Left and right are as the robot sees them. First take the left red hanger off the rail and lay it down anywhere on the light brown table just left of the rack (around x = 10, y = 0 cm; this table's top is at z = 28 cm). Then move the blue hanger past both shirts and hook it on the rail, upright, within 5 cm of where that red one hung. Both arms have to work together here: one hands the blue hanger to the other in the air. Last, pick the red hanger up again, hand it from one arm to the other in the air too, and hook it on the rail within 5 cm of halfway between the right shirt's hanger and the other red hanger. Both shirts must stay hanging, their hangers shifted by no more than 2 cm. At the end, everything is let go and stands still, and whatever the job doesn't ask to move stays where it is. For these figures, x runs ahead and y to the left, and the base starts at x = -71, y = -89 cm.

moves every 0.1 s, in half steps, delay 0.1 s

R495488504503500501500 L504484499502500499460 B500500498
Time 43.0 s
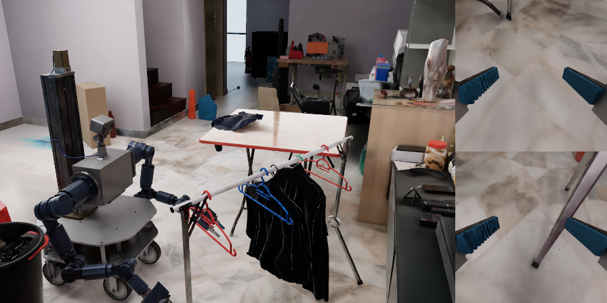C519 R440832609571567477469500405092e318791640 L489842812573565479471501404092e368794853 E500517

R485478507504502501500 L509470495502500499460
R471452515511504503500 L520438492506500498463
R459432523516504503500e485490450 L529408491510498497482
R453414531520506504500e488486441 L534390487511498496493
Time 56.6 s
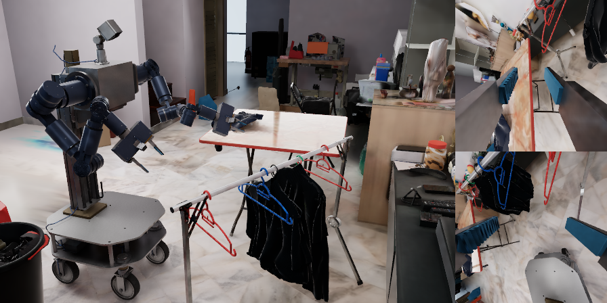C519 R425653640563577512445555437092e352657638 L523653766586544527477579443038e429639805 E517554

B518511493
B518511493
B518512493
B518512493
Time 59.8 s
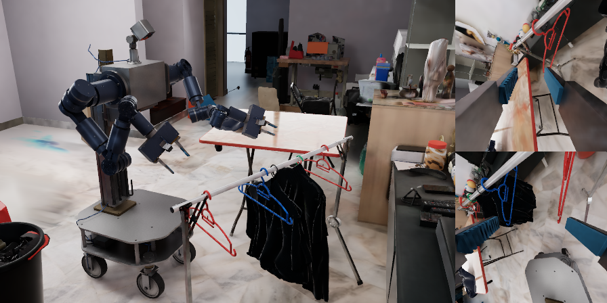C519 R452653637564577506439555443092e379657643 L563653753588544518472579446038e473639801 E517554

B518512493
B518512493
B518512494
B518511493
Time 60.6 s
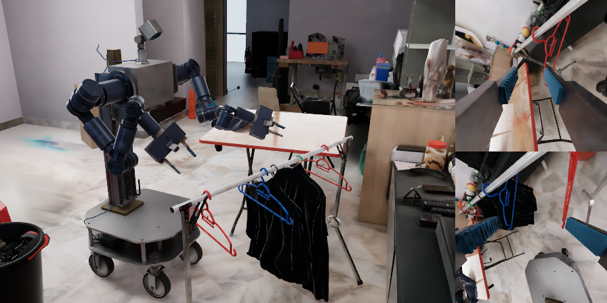C519 R459653636564577504437555444092e386657643 L572653749588544516470579446038e484639799 E517554

B517512493
B518512493
B518511493
B518511493
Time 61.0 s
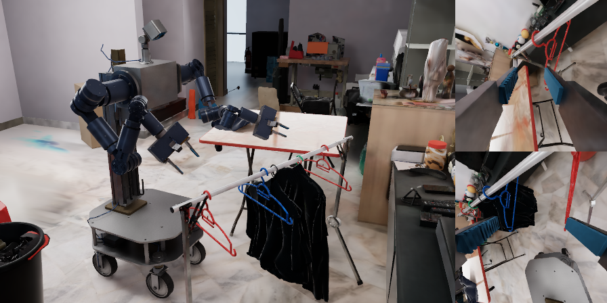C519 R462653635564577503437555445092e389657644 L577653747589544515470579447038e489639798 E517554

B518511493
B518511493
B518512493
B518512493
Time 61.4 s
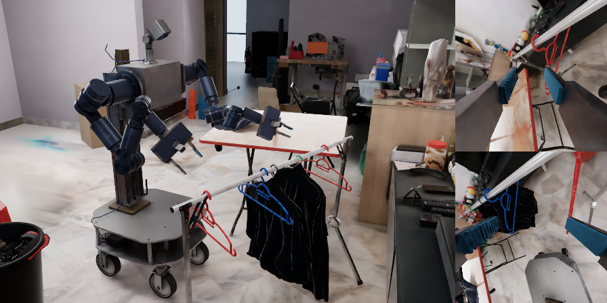C519 R466653635564577502436555446092e393657644 L582653744589544513469579447038e494639797 E517554

B518512493
B518512494
B518511493
B518511493
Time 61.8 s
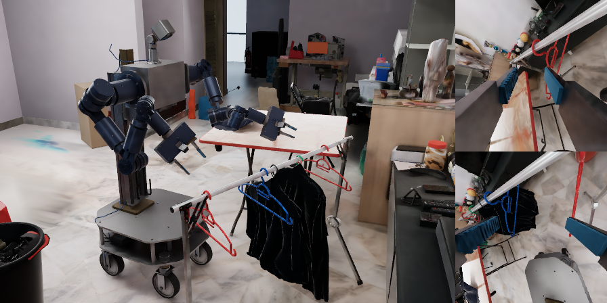C519 R469653634564577502435555447092e396657644 L587653742589544512468579448038e500639796 E517554

B518511493
B518512493
B513509495
B509507497
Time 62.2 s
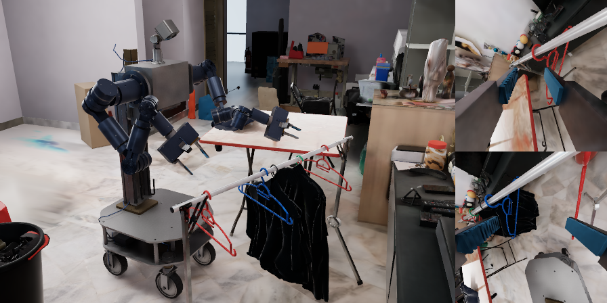C519 R473653633564577501435555448092e399657644 L591653740589544511468579448038e505639795 E517554

B505504498
hold
hold
hold
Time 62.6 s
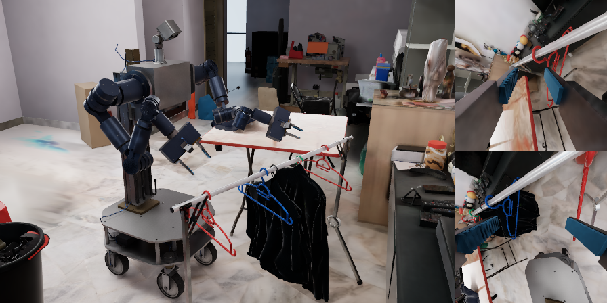C519 R473653633564577501435555448092e401657644 L592653740589544511467579448038e506639795 E517554

hold
L502512508
L503526514
L509556531
L512580544
L514600554502498500500
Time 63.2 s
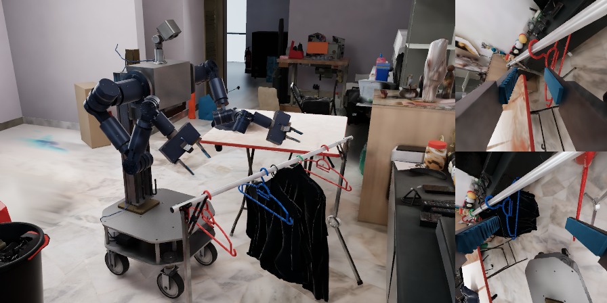C519 R473653633564577501435555448092e400657644 L593661744589544511467579448038e506644800 E517554

L515606558
L518604560
L521602557502498502500
L535586545
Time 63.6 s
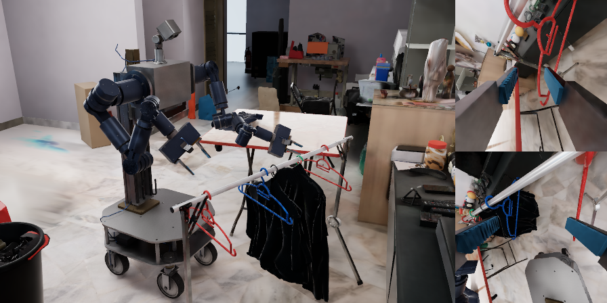C519 R473653633564577501435555448092e400657644 L598685757589544512468579448038e506652811 E517554

L547568535
L552546521
L554530510
L540516505
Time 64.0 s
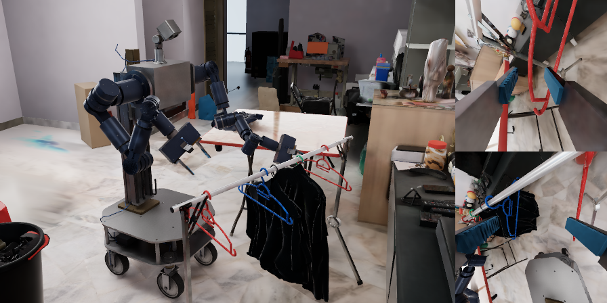C519 R473653633564577501435555448092e400657644 L608697762589544513468579448038e508651814 E517554

L525508502
L510504500
hold
hold
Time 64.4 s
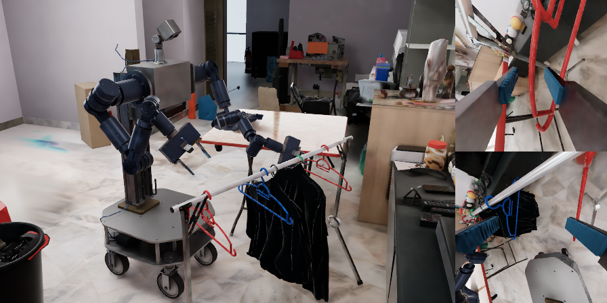C519 R473653633564577501435555448092e401657644 L611698763589544513468580449038e511649812 E517554

hold
L500498500500500500462
L500498500500500500462
L500500500500500500480
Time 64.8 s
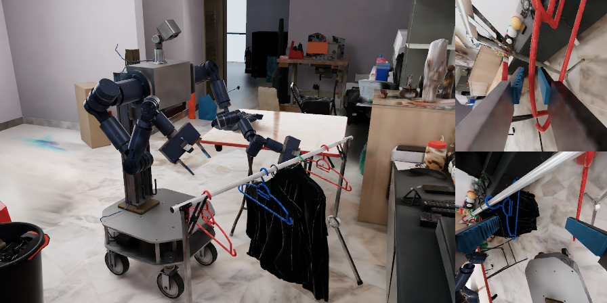C519 R473653633564577501435555448092e401657644 L611698763589544513468580448008e511649812 E517554

L500500500500500500493
L500498500500500500493
L500498500500500500493
L500500500
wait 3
R500500500500500500460 L500486502
R500500500500500500460 L498472502
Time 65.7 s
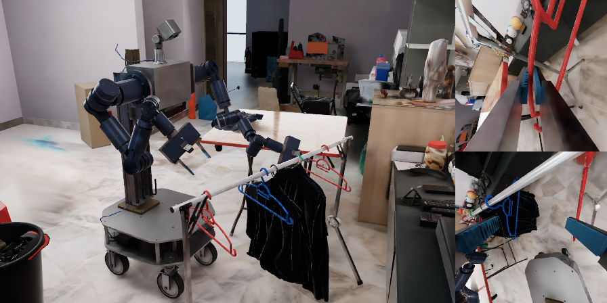C519 R473653633564577501435555448074e400657644 L611698762589544513468579448008e511650814 E517554

R500500500500500500462 L491464516
R500500500500500500480e490498484 L484460528
R500498500500500500492e487496480 L470472550
L461482562
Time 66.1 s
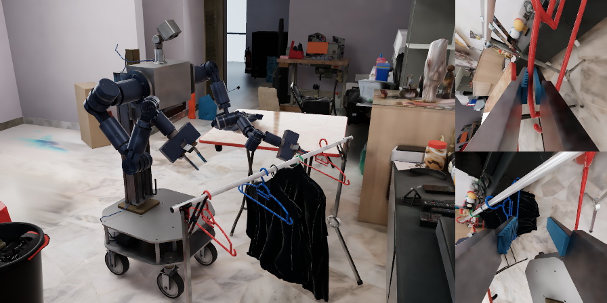C519 R473653633564577500434555448038e400656643 L608689767589544512468579448008e509654821 E517554

L448496569490498510493
L438504572481496523493
R510506510 L437512564472494531493
R521512518e489502496 L440514551467494536493
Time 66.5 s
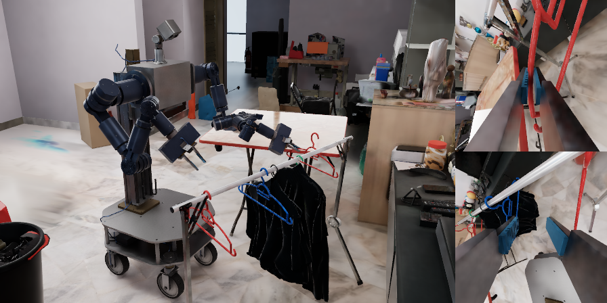C519 R474653633564577500435555448038e399657643 L596689781582557507459567438008e503661834 E517554

R543528537e492506512 L443508548466494539493
R564542555 L444502550466492539493
R575550569500498500500 L447494553468490538493
R583552573 L451488556468488538493
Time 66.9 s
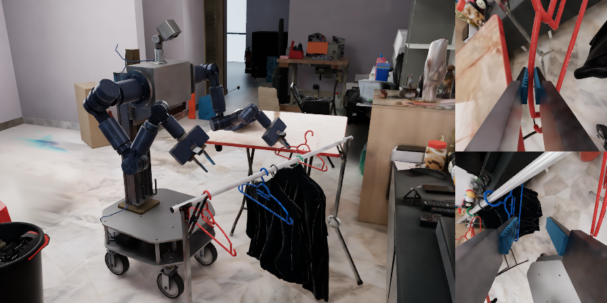C519 R486661644564577500435555447038e399658648 L584689791562578494448535422008e499664841 E517554

R578550570 L457478561467484536493
R572548565500498502500 L459472563467482536493
R560538554 L462474568467482534493
R549528544 L463476572467480534493
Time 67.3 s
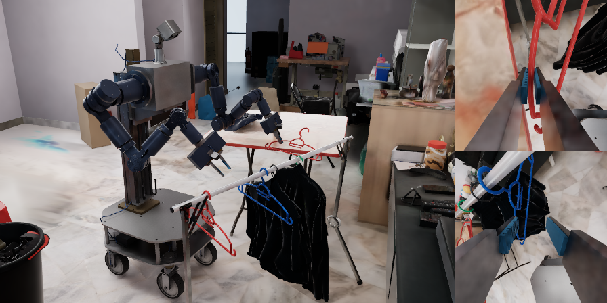C519 R501671657563578501435554447038e402659656 L575685805540589480454501411008e499663844 E517554

R531520528 L463484580468476532493
R518512516 L463488589468474530493
R508506506 L461500597467472528493
L460508604469468526493
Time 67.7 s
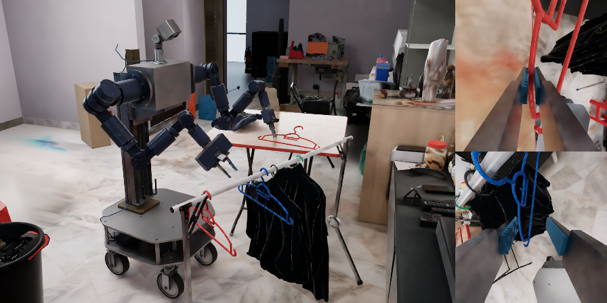C519 R506674661563577501435554447038e404658659 L567683824525590464475470408008e499662848 E517554

L463514599472470523493
L468514592476472520493e480498554
L474512576481476517493e480498558
L479510562484482512493
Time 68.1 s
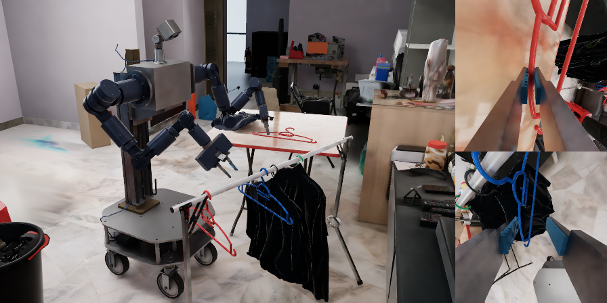C519 R506674662563577501435554447038e404658659 L560686841520586454497453412008e497662855 E517554

L487506540489488507493
L491504525495494505493
L496502511e488498527
Le489500523
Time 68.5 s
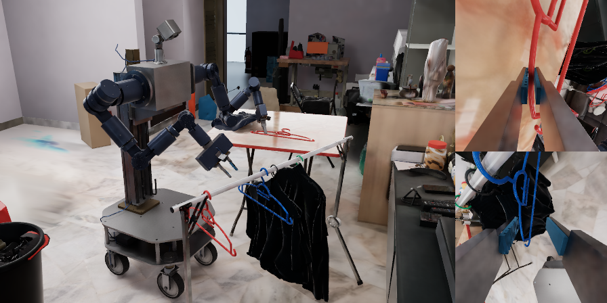C519 R506674662563577501435554447038e404658659 L557687850520584450507448415008e494661861 E517554

hold
hold
hold
hold
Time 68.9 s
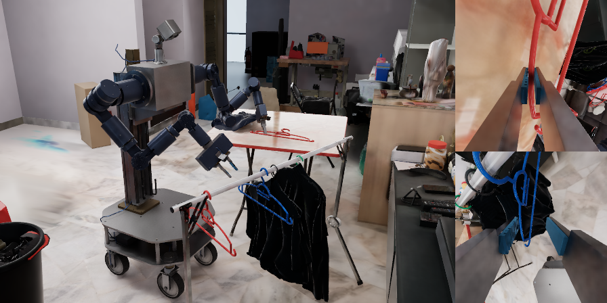C519 R506674662563577501435554447038e404658659 L557687850519584450507448415008e493661863 E517554

hold
L500506500
L500514500500498498493
L500520500
L500524500502498500493e473506514
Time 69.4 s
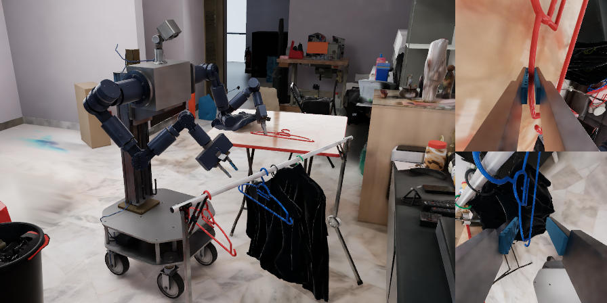C519 R506674662563577501435554447038e404658659 L558689850521584450507448415008e491662863 E517554

L500522500e473504516
L498518498502500498493
L500508500
hold
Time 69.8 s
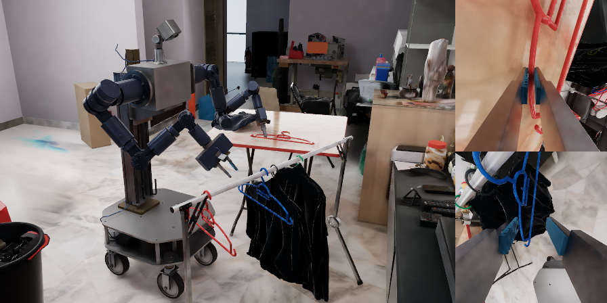C519 R506674662563577501435554447038e404658659 L558693850522584451507448415008e488663864 E517554

hold
hold
L500500500500500500515
L500500500500500500515
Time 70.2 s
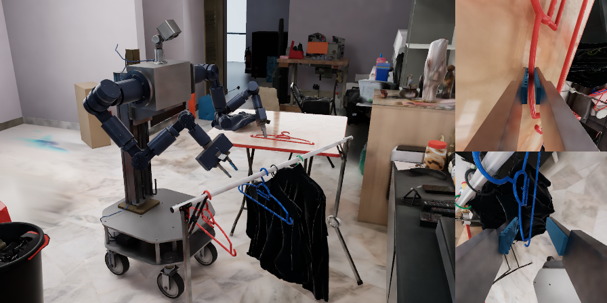C519 R506674662563577501435554447038e404658659 L558693850522584451507448415015e487663864 E517554

L500498500500500500507
hold
hold
hold
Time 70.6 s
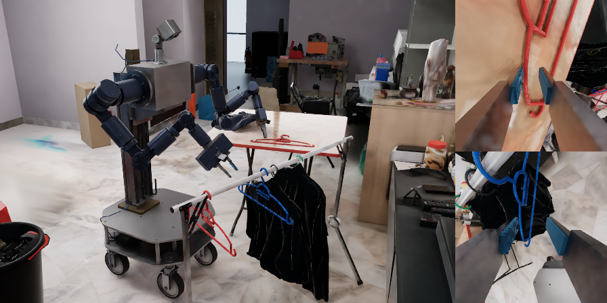C519 R506674662563577501435554447038e405658660 L558693850522584451507449415022e488663865 E517554

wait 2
R512506506 L497488505
R525514511 L494474512
R550532523498502500500 L491450516500502498500
R571548533498504502500 L488432519501504496500
R575554532 L488426501500512482500e495486540
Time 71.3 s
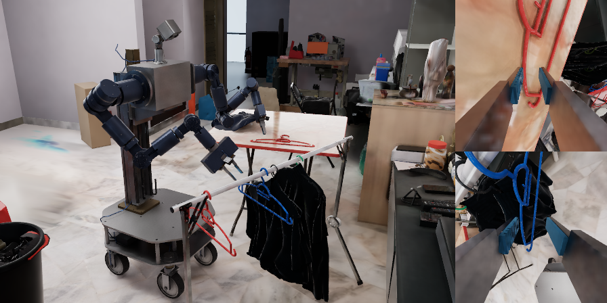C519 R516681666562578500433553448038e408656662 L555684853522584451505449414022e489662867 E517554

R574556526498502500500 L487424480497522470500e478492540
R558552513 L486440476498522474500
R546546506 L491454479499516478500
R529532500 L494470485498510484500e482496520
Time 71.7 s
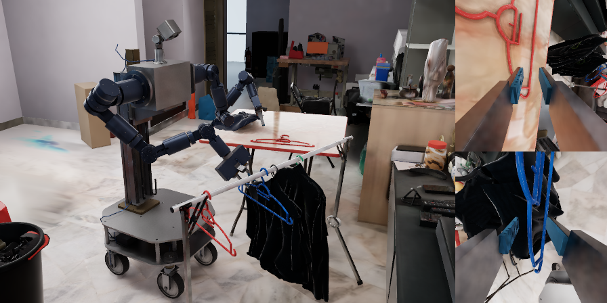C519 R528692669562578499433552448038e414652665 L553672849530579446485448416022e488660872 E517554

R516518500 L498482490500506492500e478494530
R508508500 L498494498
L500498500
hold
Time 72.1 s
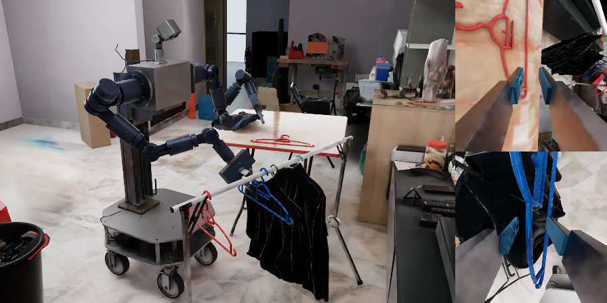C519 R531695669562578498433552447037e415651665 L553669847532577445479449416022e486660875 E517554

hold
R500498502500500500463
R500500500500500500463
R500500500500500500481
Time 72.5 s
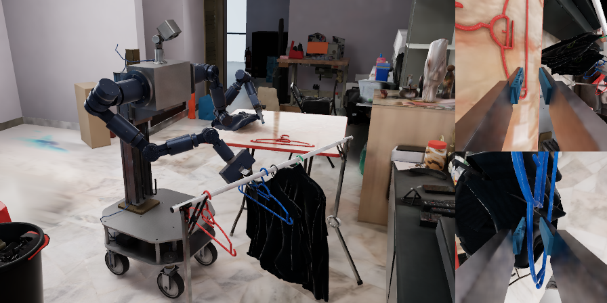C519 R531695669562578498433552447007e416651666 L553668847532577445479449416022e486660875 E517554

R500500500500500500494
R500500500500500500494
R500498500500500500494
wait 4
L495500485498506500519
L491502471498512500519
